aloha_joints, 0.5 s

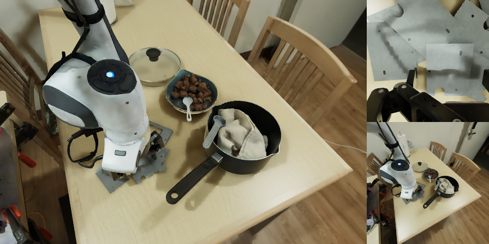R joints -12 28 4 -148 35 176 31, 398 -91 16, 2 6 -100, 96 28 4, 87. Camera 372 -392 586, 27 55 -79, 92 -40 4
[-0.211, 0.494, 0.068, -2.582, 0.615, 3.079, 0.538, 0.99]

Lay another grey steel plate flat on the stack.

[-0.217, 0.500, 0.071, -2.577, 0.622, 3.078, 0.517, 1.00]
